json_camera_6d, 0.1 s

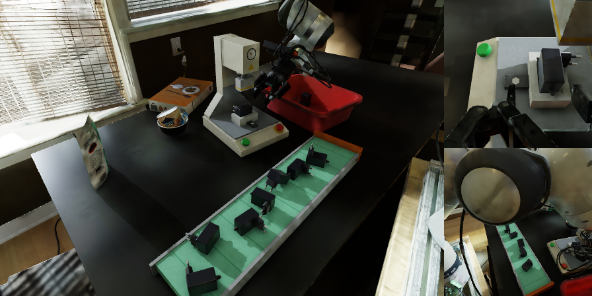R 137 -176 924, -61 78 8, -54 -49 68, 63. Camera 535, -4 -81 -59
{"arm": {"position": [0.137, -0.176, 0.924], "rotation": [-0.576, -0.375, -0.726, -0.539, -0.494, 0.683], "gripper": 0.063}}

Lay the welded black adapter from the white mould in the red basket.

{"arm": {"position": [0.104, -0.164, 0.935], "rotation": [-0.573, -0.390, -0.721, -0.546, -0.474, 0.691], "gripper": 0.062}}
